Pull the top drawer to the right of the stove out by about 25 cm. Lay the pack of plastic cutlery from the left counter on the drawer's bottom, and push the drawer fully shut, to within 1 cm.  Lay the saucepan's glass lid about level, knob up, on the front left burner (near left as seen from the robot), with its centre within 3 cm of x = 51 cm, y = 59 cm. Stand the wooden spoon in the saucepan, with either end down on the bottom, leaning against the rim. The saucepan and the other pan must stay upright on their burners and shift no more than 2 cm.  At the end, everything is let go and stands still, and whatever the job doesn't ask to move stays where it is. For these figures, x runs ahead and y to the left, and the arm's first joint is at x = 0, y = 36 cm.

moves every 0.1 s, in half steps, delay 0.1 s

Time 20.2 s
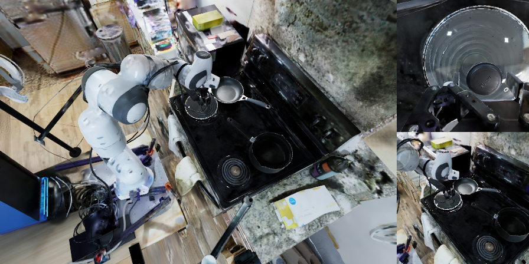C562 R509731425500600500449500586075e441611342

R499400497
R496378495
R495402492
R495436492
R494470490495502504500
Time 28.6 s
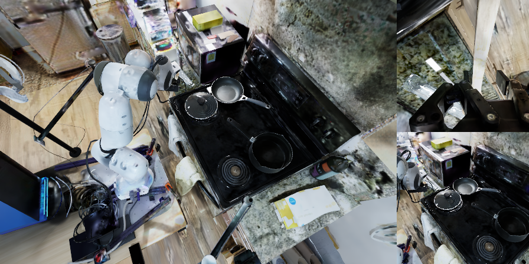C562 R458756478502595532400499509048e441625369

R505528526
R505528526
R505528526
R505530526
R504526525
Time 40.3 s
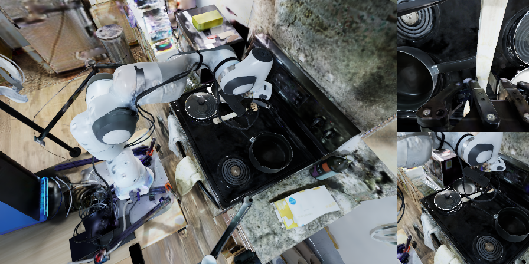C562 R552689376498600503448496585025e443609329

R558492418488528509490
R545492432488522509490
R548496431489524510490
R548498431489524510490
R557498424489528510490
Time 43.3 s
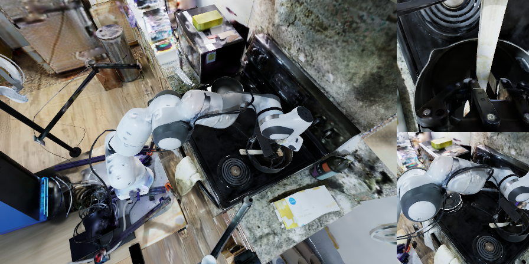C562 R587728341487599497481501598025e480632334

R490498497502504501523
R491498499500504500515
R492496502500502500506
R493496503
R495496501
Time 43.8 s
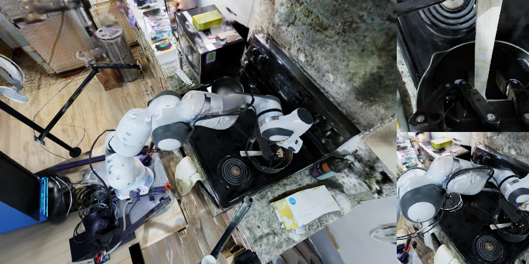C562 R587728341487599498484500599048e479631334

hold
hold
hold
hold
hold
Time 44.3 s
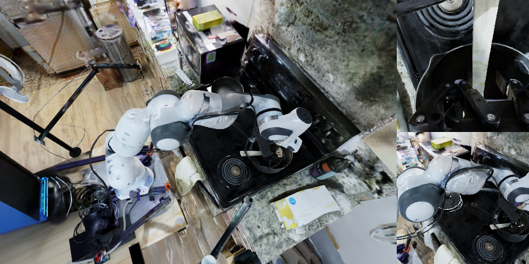C562 R586727341487599498484500599048e478630334

R505468499
R510436499
R510404499
R504384498
R492376493
R485376491
R487414490495500504500
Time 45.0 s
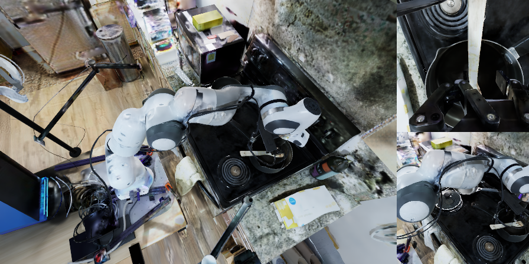C562 R587711342489599499484499599048e476628333

R491450492495500504500
R493482491494500506500
R495500492496500507500
R498502492496500507500
R500502493496500507500
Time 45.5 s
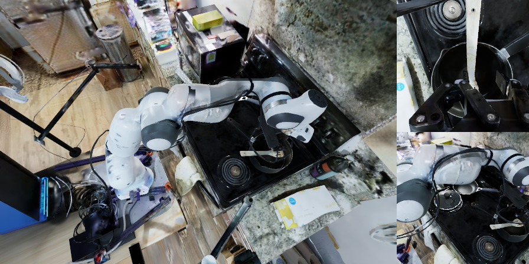C562 R585702341489599500484499599048e473625332

R501502494495500504500
R507502497
R508500498
R505500499
R504498500
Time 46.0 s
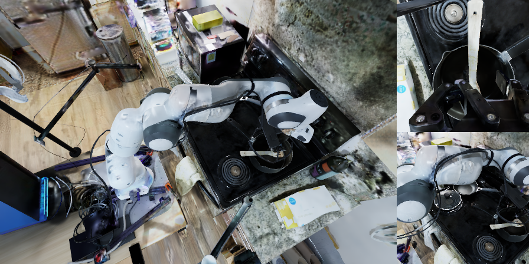C562 R585703341487599498484500599048e475626332

hold
hold
hold
hold
hold
hold
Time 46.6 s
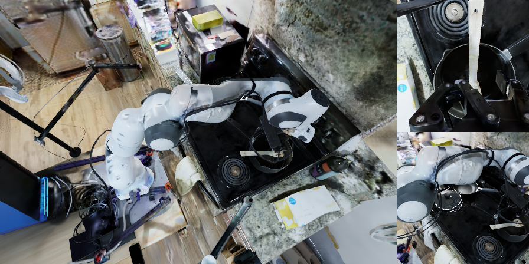C562 R586702341487599497484500599048e475627332

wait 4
R488494516512504491500
R479486532524508479500
R469478544535512469500
R454470550543516463500
R440466546544518461500
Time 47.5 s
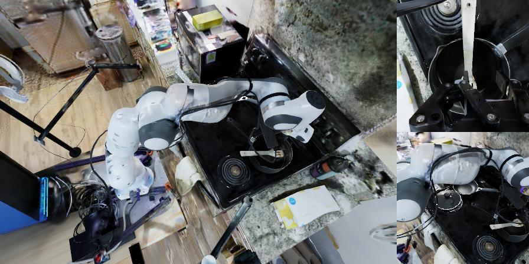C562 R587702344496600505487494599048e470623331

R431468542547518460500
R424470534545516459500
R419474526545516459500
R417476511542516460500
R416476501541518459500
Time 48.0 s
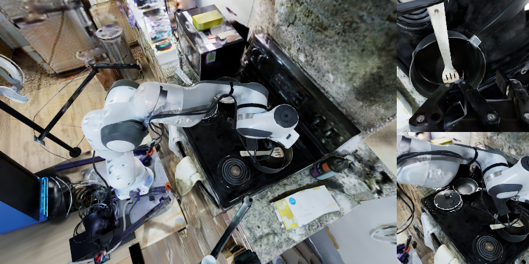C562 R580696350520593530495470595048e450611325

R414478484539520458500
R411478470536522459500
R407482449535526460500
R404484434534528462500
R405490420530528465500
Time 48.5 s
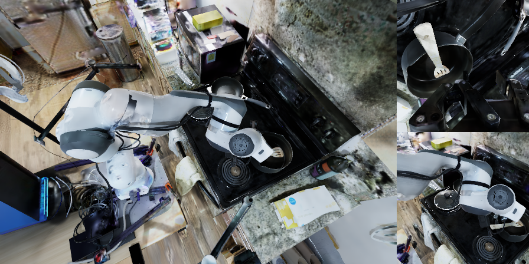C562 R570692347544576548499447585048e430606318

R409496414527528467500
R421498425520526475500
R427504424518526478500
R432508422517526480500
R434512416517526480500
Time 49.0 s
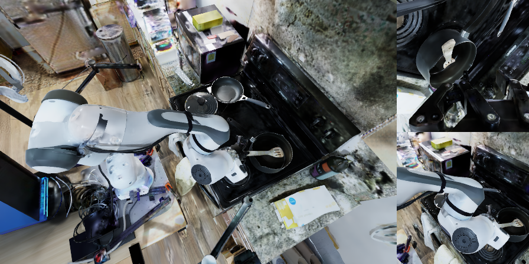C562 R559692334562559551504433574048e414606310

R436518408516528481500
R437520407515528483500
R440524406512528484500
R450518428507522488500
R452522425507522488500
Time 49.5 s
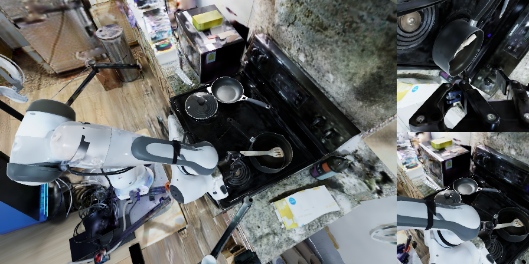C562 R551696318575547547509424564048e405609304

R454526421509522489500
R453534411511524490500
R459526429508518491500
R460530430508518491500
R463532429511520490500
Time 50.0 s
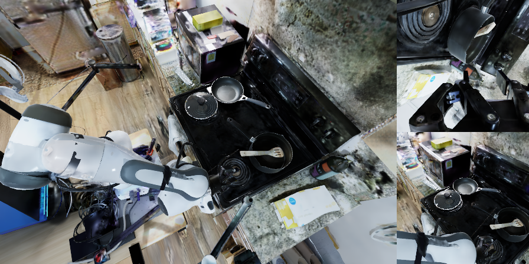C562 R545702304582541540514419556048e401610301

R461540421512522491500
R467536434509518493500
R471546432508518495495
R474554431508520495495
R474564422509522496500
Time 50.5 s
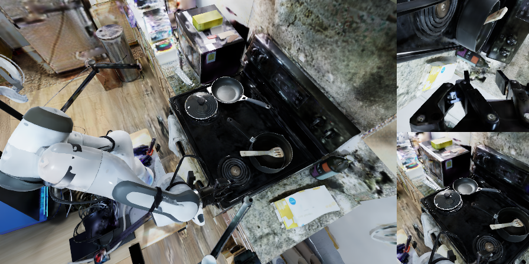C562 R541706294587535535516414548045e401610300

R476558435504518498500
R479562434504516500500
R483566431504516500500
R483574423506518501500
R487564432503516502500
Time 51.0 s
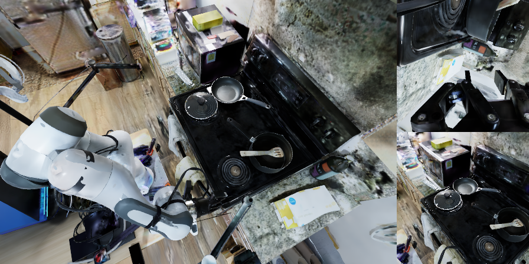C562 R537716282591530529518409538043e412609301

R492572432502516504500
R497578435502514504500
R498590429503516507500
R498582441500512507500
R500590442498510511500
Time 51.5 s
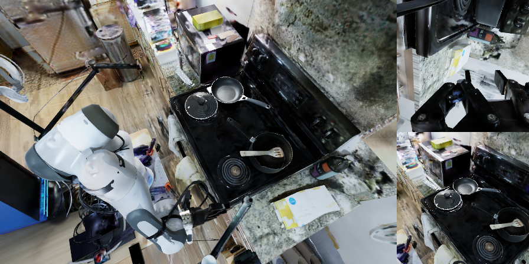C562 R536725273593527524519407530043e430608304

R502596443502508513500
R501604436505510512500
R499592443505510512500
R499602446506508513500
R502604450508508514500
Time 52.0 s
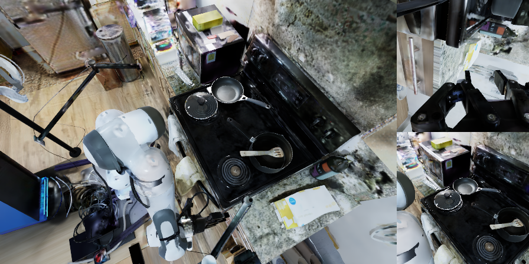C562 R537737265593529521523407528043e458615310

R505610445509508512500
R503592453508508510500
R503596455508508510500
R505600456509506512500
R508602456509506512500
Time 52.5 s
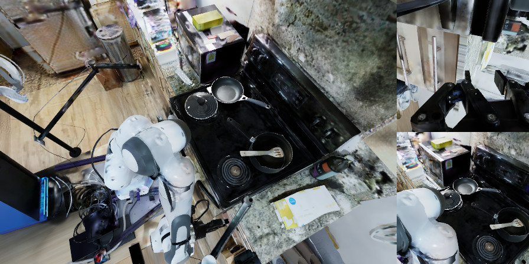C562 R538751260592533521528407524043e476627309

R507588460508506510500
R507584465507506509500
R505576468505506508500
R506568471506506506500
R505558473504506505500
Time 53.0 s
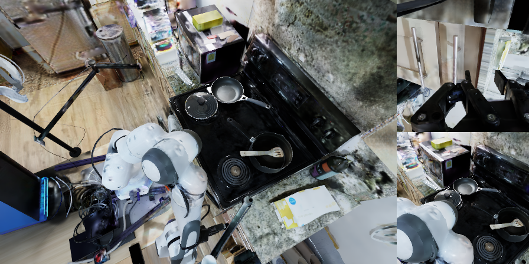C562 R540764256590538523533408521043e485638306

R504550474504506505500
R501542475502506504500
R500538477503508502500
R499534478503508502500
R498534480503508502500
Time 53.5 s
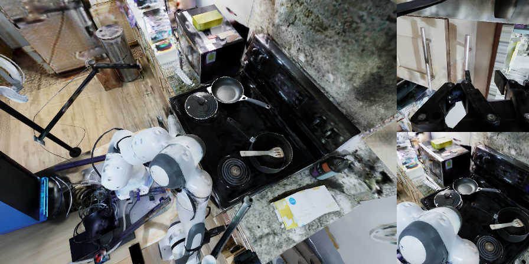C562 R541770255588540525535409520043e489644304

R498534480503508502500
R498528480503508502500
R498522480502508501500
R495516481503508499500
R494514483503510499500
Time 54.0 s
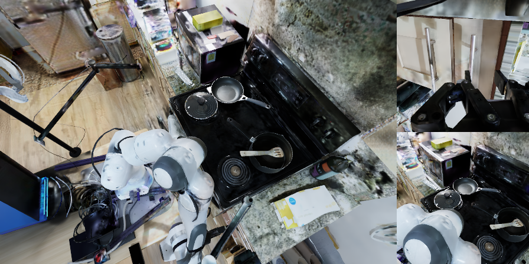C562 R542774254588541526536409520043e490647303

R494512483503510499500
R493512484503510499500
R494512487502508501500
R494508490
R499506495
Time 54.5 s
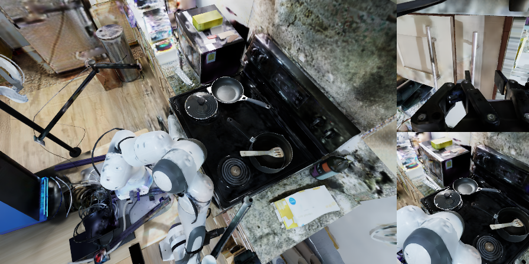C562 R541775252589540524536408517043e490647301

R501502498
hold
hold
hold
hold
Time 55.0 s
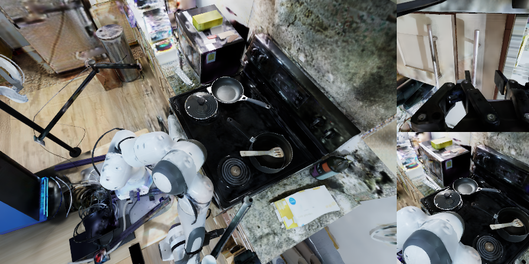C562 R541775252589540523537409517043e490647300

hold
hold
R501496503
R527510509498500499494
R553522513498500499494
R555524514
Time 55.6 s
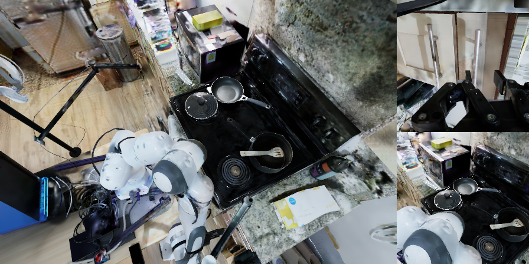C562 R542776252589540522537409517039e490648301

R566534518
R570544516
R555542509
R549542508
R539542505
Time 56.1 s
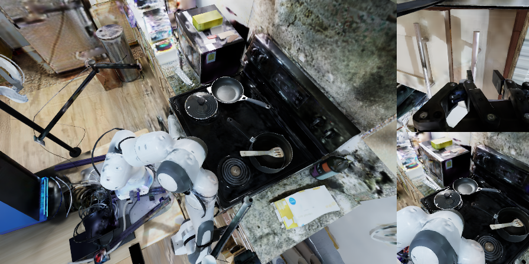C562 R554779256589540522536409518037e492650303

R538540502
R540538503
R530532501
R516528500
R504522498
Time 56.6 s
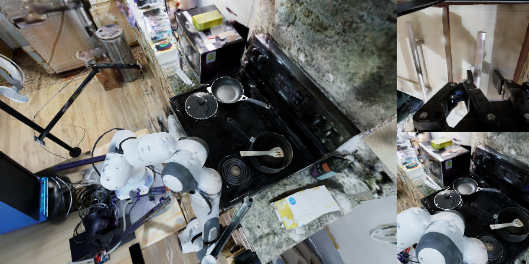C562 R562783257589540522536409518037e494653304

R499520495
R496518495502500501463
R496518495502500501463
R498516496502500501467
R498510496502498501476
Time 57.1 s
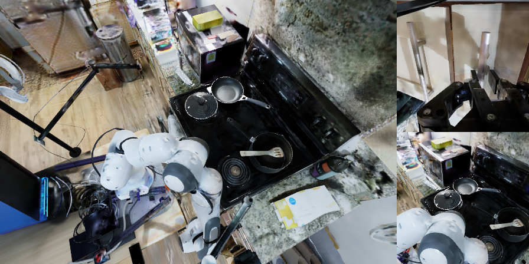C562 R562785257589541522537409518015e495655304

R501504498503498499485
R499504497500498500488
R499504497500498500488
R499504497500498500488
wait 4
R471504485498498508490
R445504472493498516490
R437504469491498518490
R413506458489500526490
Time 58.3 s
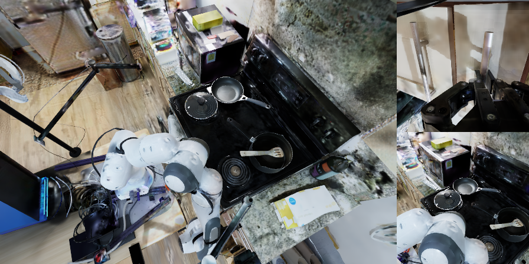C562 R561785257588542523538409518012e495655304

R395506449484502530490
R399506451485504529490
R390506446483504532490
R382506444482506534490
R395506449483506532490
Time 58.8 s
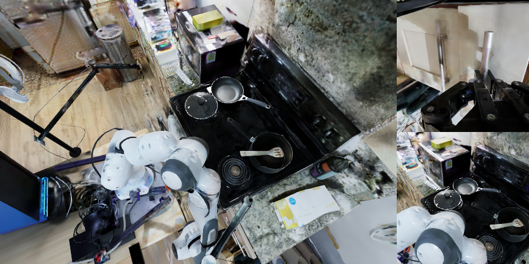C562 R550785252583551523547415523012e494652305

R390506446481506533490
R386506446480504534490
R397506450482504531490
R389506448481504533490
R386506446482504534490
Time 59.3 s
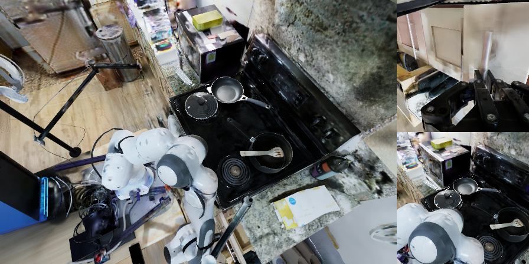C562 R537785245575564518558424528012e492648306

R396506452482504531490
R391506449481504533490
R386508446481504533490
R396506452482502531490
R391506449483502532490
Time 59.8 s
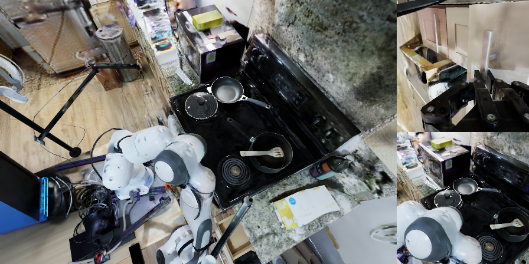C562 R524786239566574513568434533012e491646307

R386508449482502534490
R396506452483502532490
R399506454483502529490
R406506458484502527490
R413506462485502526490
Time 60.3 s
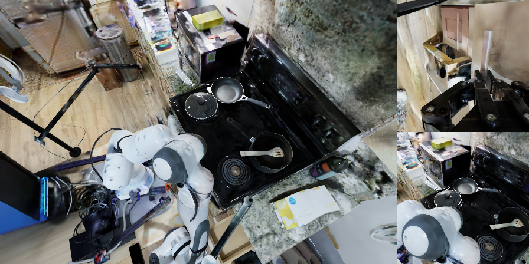C562 R511786233556582509575445536012e490645307

R421506465486500524490
R430506470487500522490
R443506475489500519490
R453506481491500515490
R461506484492500514490
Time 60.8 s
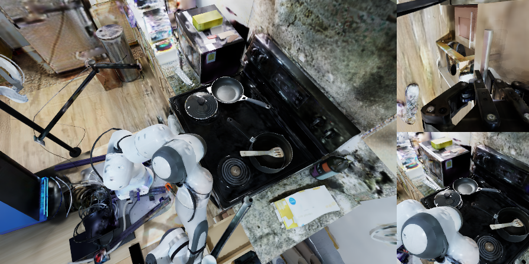C562 R504786230550587505579452537012e490644307

R469506489493500512490
R476506493493500512490
R482506494493500512490
R488506497494500510490
R493506500494500510490
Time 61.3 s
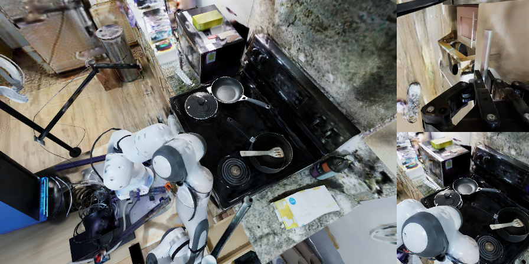C562 R503786229548587504580454538012e490644308

R495506501495500509490
R495506501496500507490
R495506501496498507490
R495506501497498505490
R495506501497498505490
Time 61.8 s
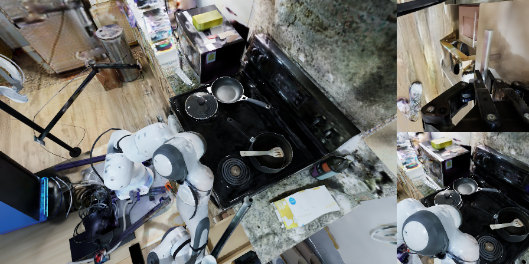C562 R503786229547588503581455538012e490644309

R495506501497498505490
R495506501497498505490
R495506501497498505490
R495506501497498505490
R495506501497498505490
R495506501497498505490
R495506501497498505490
R495506501497498505490
R495506501497498505490
R495506501497498505514
R495506501497498505514
R495506501497498505514
R496504507498500503506
R497502510
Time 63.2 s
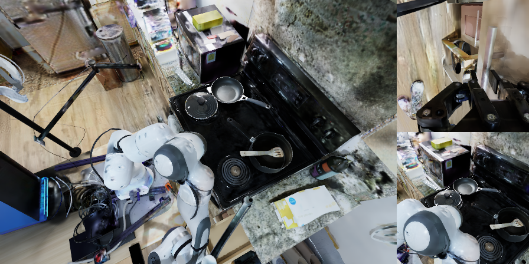C562 R503787228545589502582458539026e491645309

R498498508
R499494506
R499492506
R499492506
R500492507
R501492505
R468458514497502493500
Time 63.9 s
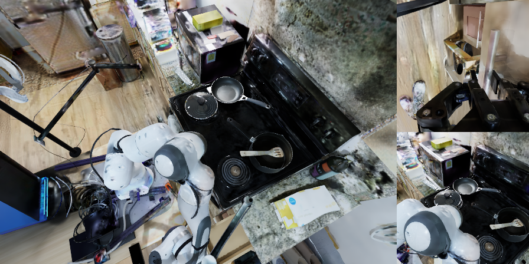C562 R502787229544590502582459539026e490644310

R438426521494502490500
R417406546490500478500
R405396569488496465500
R422404596493488454500
R457408612499482443500
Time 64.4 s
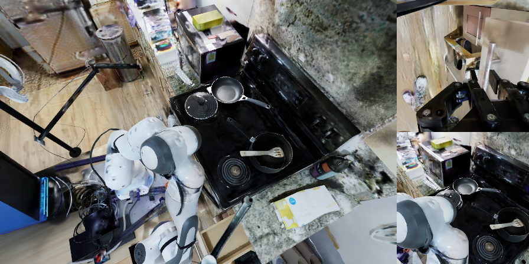C562 R490778234550587498580455540026e482634311

R495412611504476439500
R516414603506472439500
R530418590509468442500
R533420578509468445500
R526436550506476459500
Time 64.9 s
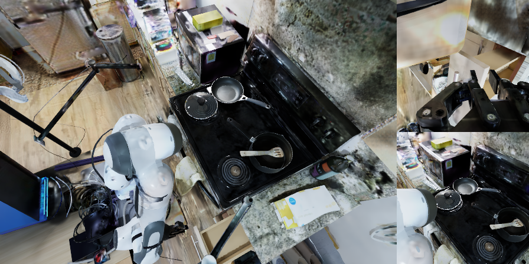C562 R488766255573567511556431546026e466620306

R525440548508476463500
R530440555510474464500
R523450547508476470500
R526450550510474471500
R527446556512472468500
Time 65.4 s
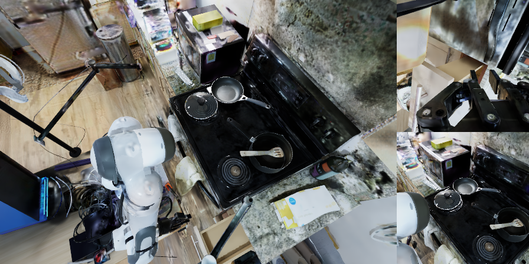C562 R493757267583550527534419547026e462618301

R525452548512474472500
R525450548512474472500
R527450553514470473500
R522454548513472475500
R522452553513470478500
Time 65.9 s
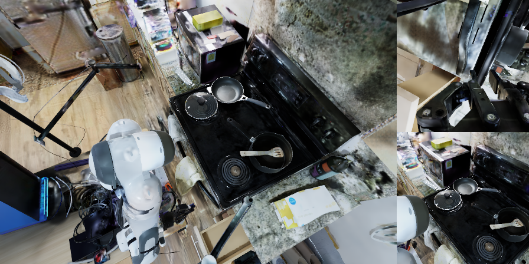C562 R498749279584534543514411543026e461619299

R522450557515470479500
R520452556515470479500
R521450562515468479500
R519448565514468480500
R518446567516468481500
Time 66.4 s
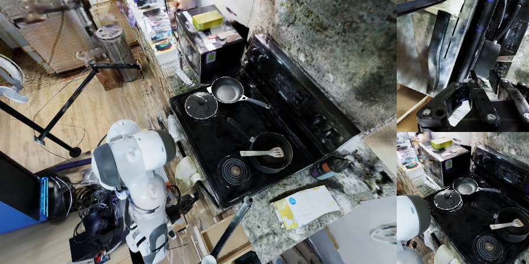C562 R504741293577519561494407535026e462619299

R518444571515466483500
R518440576514466485500
R518440578513464487500
R514450559509472489500
R511450560510472492500
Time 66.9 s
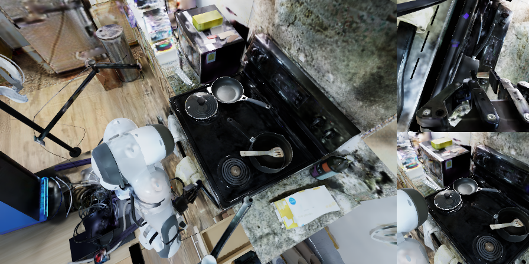C562 R507734306567509574482406528026e461618301

R509448563509472493500
R510442573510468494500
R507450558508474498500
R504450563505472499500
R502452567502472501500
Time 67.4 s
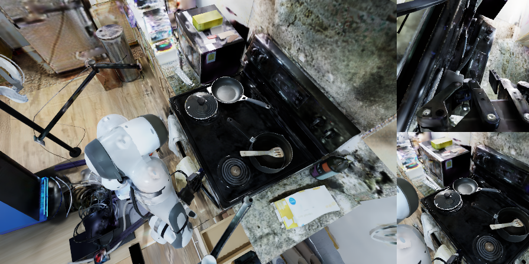C562 R510726319554503584472406522026e456615305

R502450575499470502500
R500458563500476504500
R495456567498476503500
R490456571493476503500
R487452581491474504500
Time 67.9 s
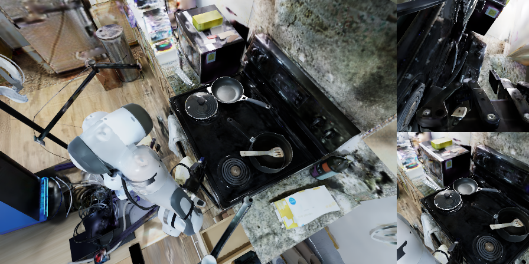C562 R511720331541505591467407519026e447610308

R489458566493478503500
R485454568492478502500
R481456570489478503500
R478456580485476502500
R481460568489480503500
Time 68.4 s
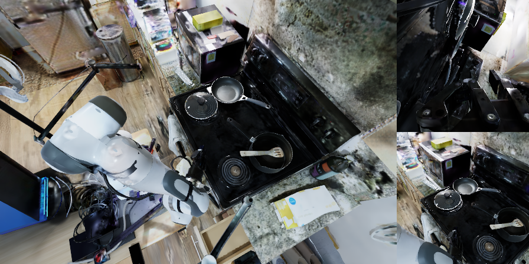C562 R510714345528511595463409521026e431607309

R477460570486482501500
R473462572481482500500
R468462581478478501500
R472466567483482501500
R471466569481482500500
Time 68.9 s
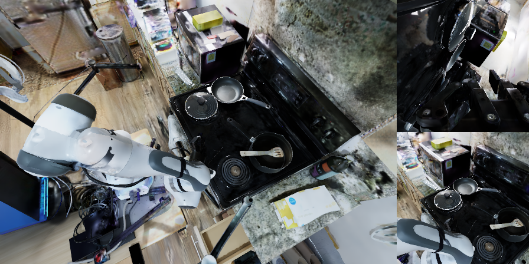C562 R508707358517522596458414527026e414607308

R467470571479482499500
R463472582476480497500
R459472592473478495509
R458474594471478494509
R457476591474478494506
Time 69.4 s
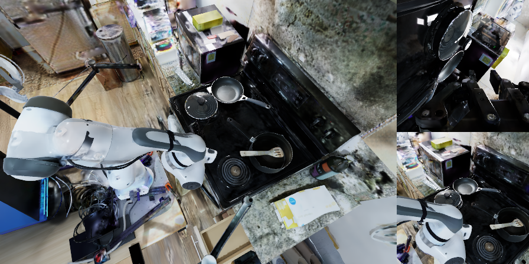C562 R505701373508536593449421535032e401609307

R456480590474480494506
R457484588473480491506
R459488588473480491500
R459490592473480491506
R463492594474478489506
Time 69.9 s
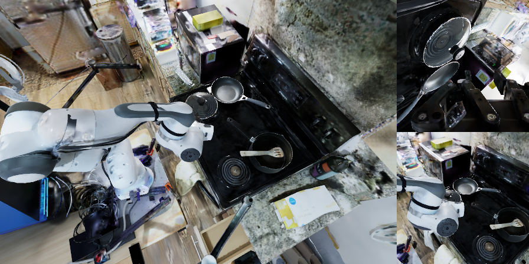C562 R498697389503551586437434541042e393612306

R464494595476478490500
R465500598476478490506
R467504599477478488506
R467510602477478488500
R468518604477476488507
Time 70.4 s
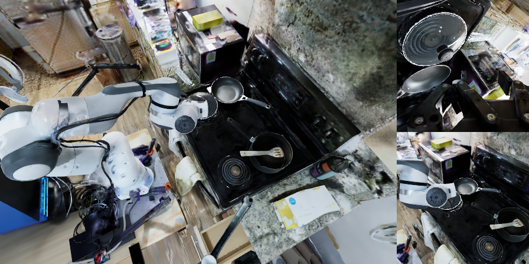C562 R492694407502563577422452541054e392612306

R469526607476476490507
R471530611476474490500
R479530585483480497500
R481534587485480498506
R482540589484478495506
